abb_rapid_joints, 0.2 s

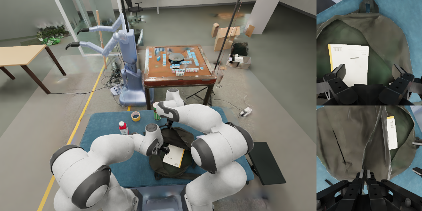R joints 15 0 1 -129 7 117 91, 439 -100 221, -23 5 -97, -80 56 22, 5. L joints -54 -13 13 -161 -11 151 126, 276 -15 142, -6 -14 -99, 38 91 -15, 85. Camera -107 -6 1134, 65 -1 -76, -5 -100 -3
T_ROB_R: MoveAbsJ [14.8,-0.2,1.5,-129.2,7.4,116.6,91.2], vmax, fine, tool0;
T_ROB_R: g_MoveTo 4.8;
T_ROB_L: MoveAbsJ [-53.8,-12.7,13.2,-160.8,-11.1,150.5,126.4], vmax, fine, tool0;
T_ROB_L: g_MoveTo 84.9;

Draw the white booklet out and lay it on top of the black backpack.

T_ROB_R: g_MoveTo 0.2;
T_ROB_L: MoveAbsJ [-57.2,-6.5,11.8,-158.7,-16.2,155.1,126.5], vmax, fine, tool0;
